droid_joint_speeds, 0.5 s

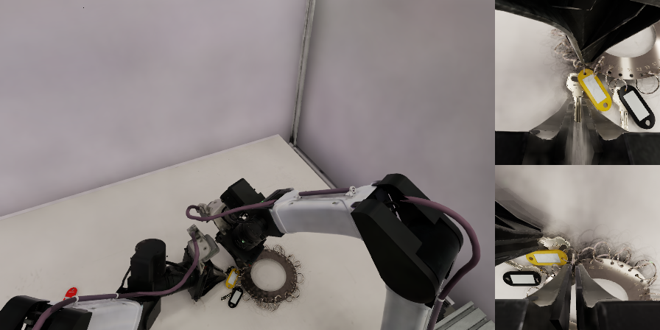R joints 20 101 61 -24 -7 -10, 348 -167 39, 38 26 -89, 52 -85 -3, 6. L joints -40 131 69 39 42 14, 347 -118 24, 9 -94 -33, -99 -10 2, 6. Camera -33 0 714, 67 -33 -66, -44 -90 0

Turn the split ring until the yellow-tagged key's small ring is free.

[0.06, 0.59, 0.87, -0.89, 0.12, 0.01, 1.00, 0.00, -0.01, -0.01, -0.02, 0.00, 0.00, 1.00]
